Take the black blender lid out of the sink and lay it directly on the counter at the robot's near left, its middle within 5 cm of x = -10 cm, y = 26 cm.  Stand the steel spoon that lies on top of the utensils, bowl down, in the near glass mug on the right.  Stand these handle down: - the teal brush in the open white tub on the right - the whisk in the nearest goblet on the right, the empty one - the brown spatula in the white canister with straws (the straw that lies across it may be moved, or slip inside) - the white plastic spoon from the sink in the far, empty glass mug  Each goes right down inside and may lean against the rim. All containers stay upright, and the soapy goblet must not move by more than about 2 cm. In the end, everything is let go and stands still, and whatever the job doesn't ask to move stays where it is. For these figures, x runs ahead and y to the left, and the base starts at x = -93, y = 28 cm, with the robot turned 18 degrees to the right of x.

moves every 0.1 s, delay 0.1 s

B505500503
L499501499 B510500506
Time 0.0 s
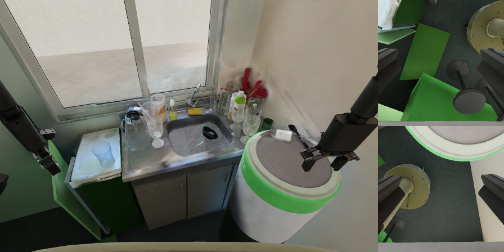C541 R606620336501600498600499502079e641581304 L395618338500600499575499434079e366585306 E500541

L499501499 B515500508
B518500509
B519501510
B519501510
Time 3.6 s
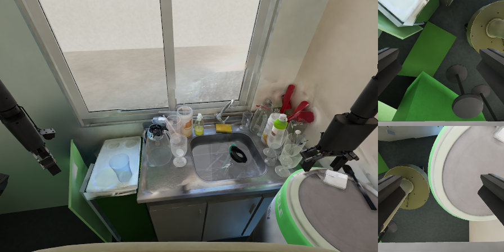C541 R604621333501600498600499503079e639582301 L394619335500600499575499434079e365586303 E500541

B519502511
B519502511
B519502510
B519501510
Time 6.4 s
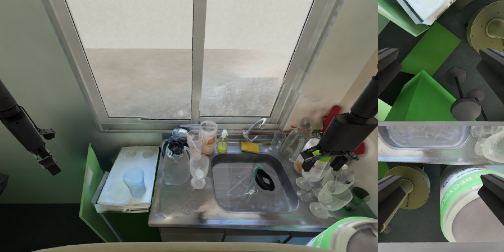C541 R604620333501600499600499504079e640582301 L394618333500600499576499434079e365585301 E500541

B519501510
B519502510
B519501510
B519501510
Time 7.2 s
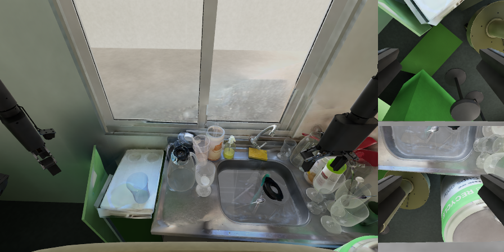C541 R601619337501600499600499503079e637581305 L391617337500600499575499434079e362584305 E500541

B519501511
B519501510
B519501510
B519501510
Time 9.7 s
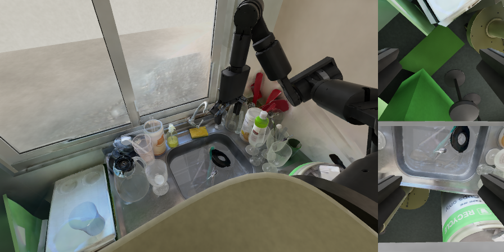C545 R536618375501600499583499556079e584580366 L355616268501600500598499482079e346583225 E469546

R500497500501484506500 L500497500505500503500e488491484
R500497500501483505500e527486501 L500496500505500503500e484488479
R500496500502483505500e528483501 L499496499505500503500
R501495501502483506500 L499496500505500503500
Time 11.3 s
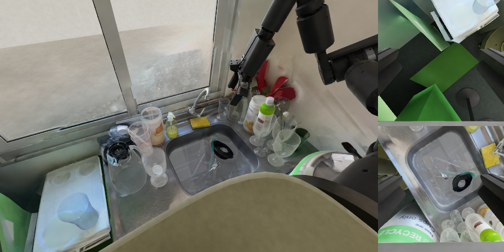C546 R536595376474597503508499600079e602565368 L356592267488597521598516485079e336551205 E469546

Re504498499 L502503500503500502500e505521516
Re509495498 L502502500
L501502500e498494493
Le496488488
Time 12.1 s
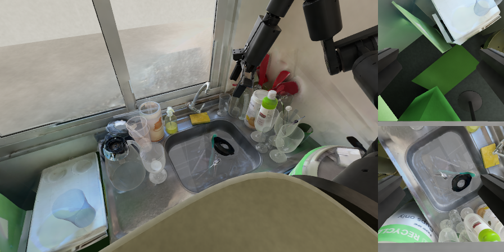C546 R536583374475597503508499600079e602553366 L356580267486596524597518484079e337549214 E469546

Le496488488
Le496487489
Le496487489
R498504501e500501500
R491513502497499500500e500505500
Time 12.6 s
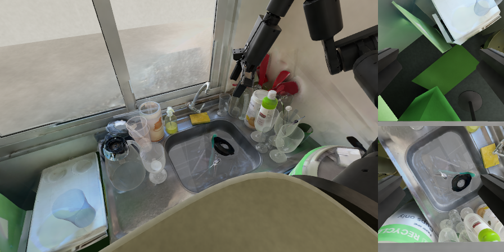C546 R536583374474597503508499600079e602553366 L356580267486596524597518484079e337549213 E469546

R483526504494497501500e500509499
R477541506492496501500e501513499
R476555509491497500500e501516498
R478569513492498499500e502518498
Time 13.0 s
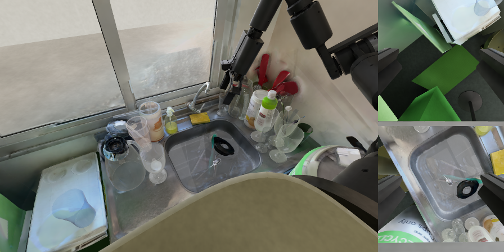C546 R530592375473596495504506600079e602555365 L356580267486596524597518484079e337549213 E469546

R485582516493498499500e503520497
R495593518495499498500e505520496
R508600519498500496500e505519495
R523603519500500494500e505518495
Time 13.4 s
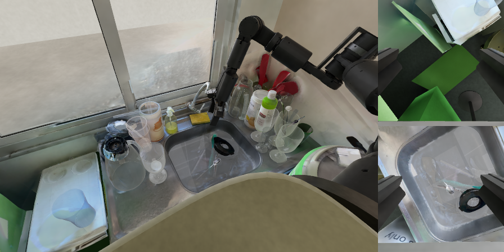C546 R524631383475596484501516599079e604564364 L356580267486596524597518484079e337549213 E469546

R536601518502499492500e505517495
R546593516504497491500e504515495
R550580514504496491500e505512496
R548564511504497492500e504510496
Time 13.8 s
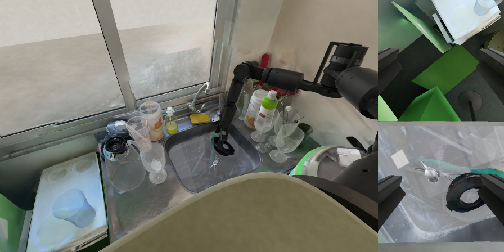C546 R539671391487598487499513599079e606570362 L356580267486596524597518484079e337549213 E468546

R539546508504497494500e505507497
R524526504503498497500e503504498
R509510502e501501499
R502502501
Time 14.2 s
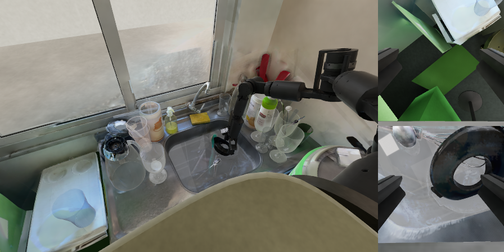C546 R552687394494599492497508600079e607573361 L356580267486596524597518484079e337549213 E468546

hold
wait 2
R500507500499500499479
R500513500499500499479
R499514499500500499484
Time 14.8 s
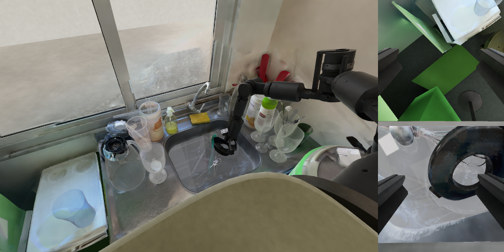C546 R553689394495599491497508600065e606574361 L356580267486596524597518484079e337549213 E468546

R500514499
R499514499500500500505
R499515498
R499515498
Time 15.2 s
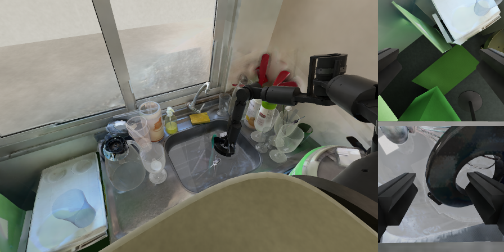C546 R552695394495600491497508600056e604577361 L356580267486596524597518484079e337549213 E468546

R499513499
R500507499500500500460
R500502500500500500460
R500500500500500500469
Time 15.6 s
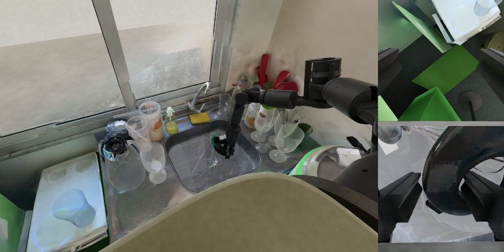C546 R552699394495600491497508600041e603579360 L356580267486596524597518484079e337549213 E468546

R500500500500500500480
R500500500500500500480
R500500500500500500480
R500479497500499500490
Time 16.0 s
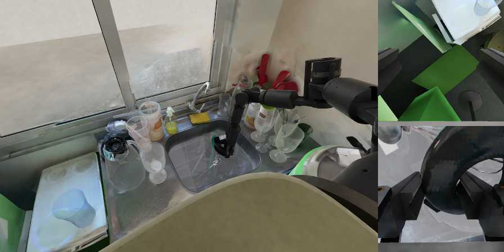C546 R552699394495600491497508600036e603578360 L356580267486596524597518484079e337549213 E468546

R501458493501497500490
R497457484503491499490
R494465473504486497490
R491470467505484497490
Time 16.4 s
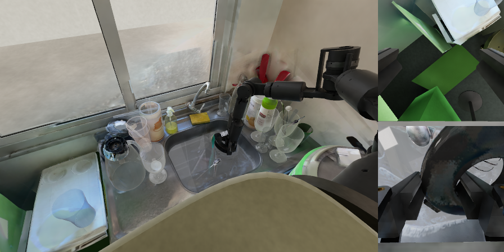C546 R551685388497600494488506599036e609570361 L356580267486596524597518484079e337549213 E468546

R488473464505483497490
R489473464504481496490
R488473465504481496490
R488473465504482496490
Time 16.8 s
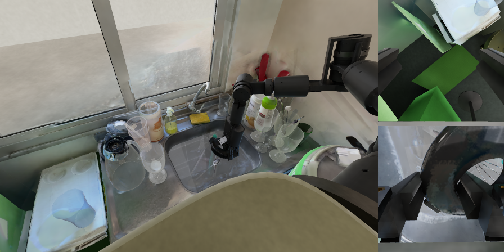C546 R547673372503600500463501593036e609563362 L356580267486596524597518484079e337549213 E468546

R488473465504482495490
R488473465504482495490
R488473465504481495490
R493484480502489497490
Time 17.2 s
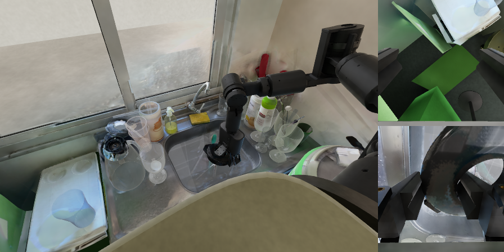C546 R542662357510599507440500580036e601559365 L356580267486596524597518484079e337549213 E468546

R497496495
R500500501
hold
hold
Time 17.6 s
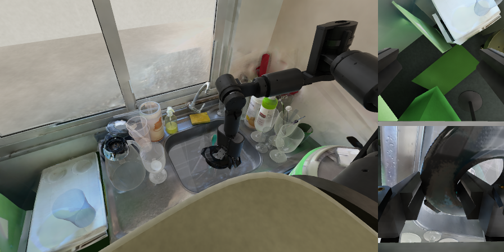C546 R540659353511599509435500576036e595558366 L356580267486596524597518484079e337549213 E468546

R498502500501498499490e495502501
R489506499502493498490e482509502
R476512497503487497490e465518502
R463516492505482496490e450527500
R452518484506478496490e438534493
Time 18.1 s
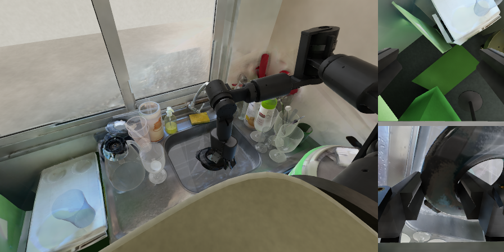C546 R534662353513598515425499566036e585563366 L356580267486596524597518484079e337549213 E468546

R441518473506475497490e432539485
R435516461505476499490e430542475
R433512450504477501490e433541465
R437507444503480502490e438537458
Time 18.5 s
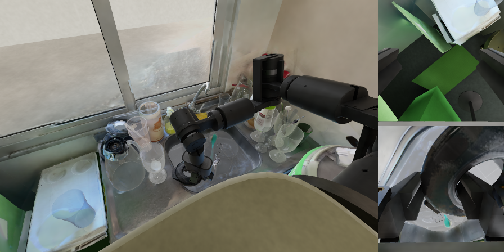C546 R509669341508596527407497537036e558578359 L355580267486596524597518484079e337549213 E468546

R444501441502483502490e446532455
R454496445502487502490e456525457
R468495457501491502490e469516466
R481496473500494502490e483509479
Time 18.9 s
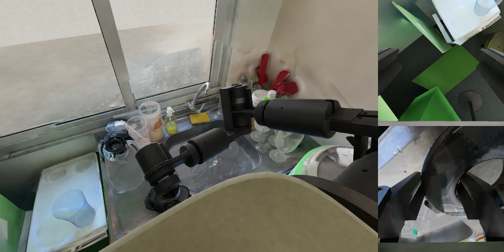C546 R487669319499595532401494514036e537590343 L355580267486596524597518484079e337549213 E468546

R493498489e494504492
R499500498
hold
hold
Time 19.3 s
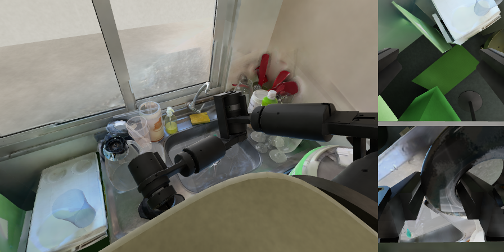C546 R484668315496595532401493511036e534592338 L355580267486596524597518484079e337549213 E468546

hold
R494502501
R489504502
R487505502
R486505502
R488504502
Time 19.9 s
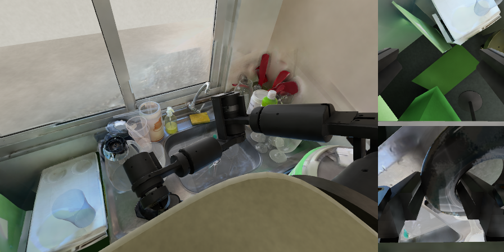C546 R480669316497595532401493511036e532592337 L355580267486596524597518484079e337549213 E468546

R489505502
R489507502
R488508502
R488507501
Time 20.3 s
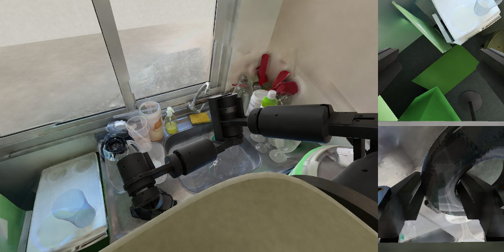C546 R475672317497595532401493511036e530592335 L355580267486596524597518484079e337549213 E468546

R491506501
R496503501500500500514e499505495
R499501500500500500514e500505496
R500500499500501500513
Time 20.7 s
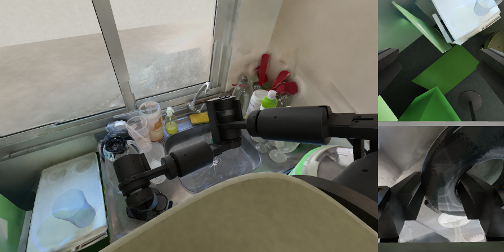C546 R471674317496595532401492511036e529593333 L355580267486596524597518484079e337549213 E468546

R500500500500500500505
hold
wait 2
R502482496
R503463493500501500500
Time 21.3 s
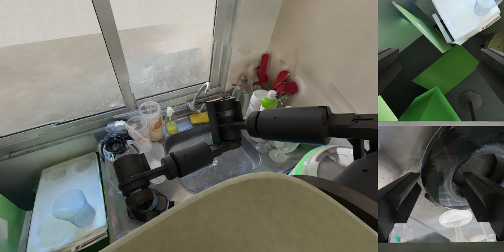C546 R472674317496595532401493511048e529593333 L355580267486596524597518484079e337549213 E468546

R514462502499507499477
R527469512499511498477
R533473518499513498484
R533473518499513498500
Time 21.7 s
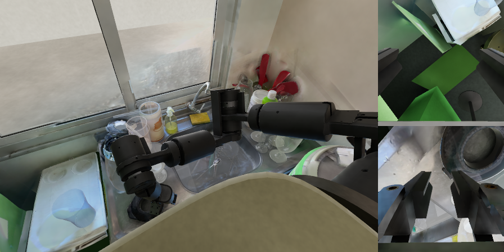C546 R480658318502595531403495523022e530588337 L355580267486596524597518484079e337549213 E468546

R534473519499513497505
R535473519500513497500
R535473518500513498500
R534473518500513498500
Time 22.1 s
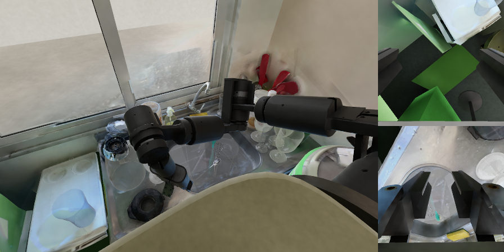C546 R494647326511595528409498542024e535586343 L355580267486596524597518484079e337549213 E468546

R520485511500508498500
R505496503
Re501496503
hold
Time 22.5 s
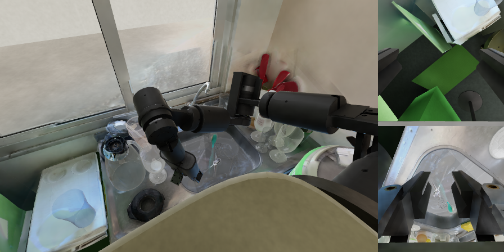C546 R501641329516595527413500550024e538584347 L355580267486596524597518484079e337549213 E468546

hold
hold
hold
R500505501e503501502
R499517505498503500500e507504504
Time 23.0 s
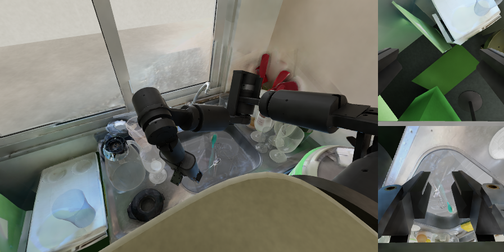C546 R501641329516595527413500550025e538584347 L355580267486596524597518484079e337549213 E468546

R498533511497508499500e514507506
R500548518497511499500e519509507
R505560526497512499500e524511509
R512567535499513499500e527512509
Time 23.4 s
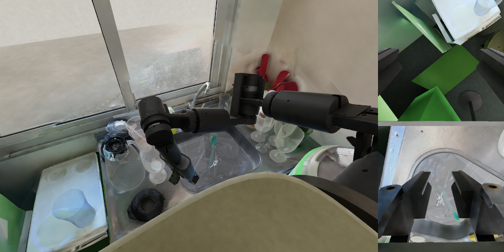C546 R501657335519596521420503560025e544587350 L355580267486596524597518484079e337549213 E468546

R520570543501514499500e528512508
R528569547502513499500e528511507
R534563549504511499500e526510505
R535552545505509499500e522508504
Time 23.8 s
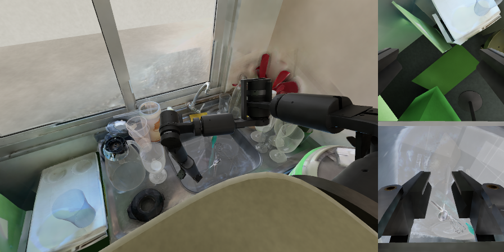C546 R509685353524595519433502574025e555591353 L355580267486596524597518484079e337549213 E468546

R531539536504507499500e517505503
R520523522502504499500e509503501
R508508509e503501500
R502502502
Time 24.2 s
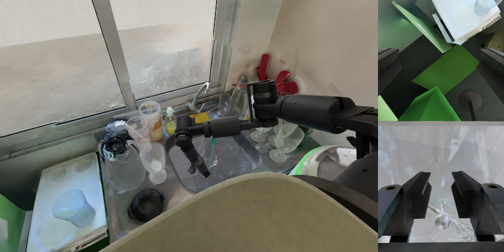C546 R520699366527594521440500580025e562593354 L355580267486596524597518484079e337549213 E468546

R500500500
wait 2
R500502500
R500503500
R500502500500499500500
R500502500
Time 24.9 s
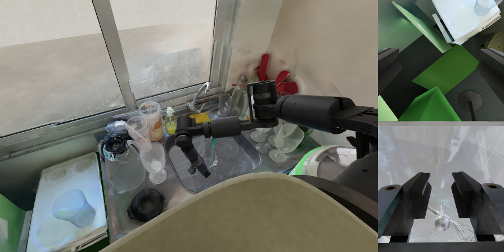C546 R520700366527594521439500580025e562593354 L355580267486596524597518484079e337549213 E468546

R500503500
R500503499
R500502499500499500500
R500502500
